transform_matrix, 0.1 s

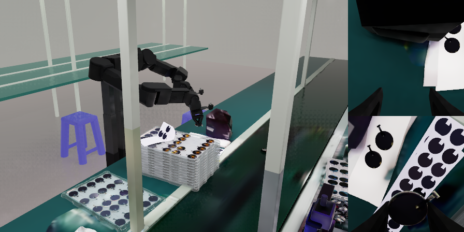R 500 97 162, 12 19 -97, 63 -77 -7, 44. L 356 317 166, 51 8 -86, 18 -98 1, 56. Camera 1376 -1470 861, -52 78 -34, 83 56 0
right matrix: 0.768 0.629 0.120 0.500 0.604 -0.774 0.190 0.097 0.212 -0.074 -0.974 0.162; gripper: 0.044
left matrix: 0.844 0.176 0.506 0.356 0.155 -0.984 0.083 0.317 0.513 0.008 -0.858 0.166; gripper: 0.056

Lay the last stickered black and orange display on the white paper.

right matrix: 0.756 0.646 0.110 0.477 0.615 -0.757 0.220 0.125 0.225 -0.099 -0.969 0.155; gripper: 0.038
left matrix: 0.844 0.176 0.506 0.357 0.155 -0.984 0.083 0.317 0.513 0.009 -0.858 0.166; gripper: 0.057
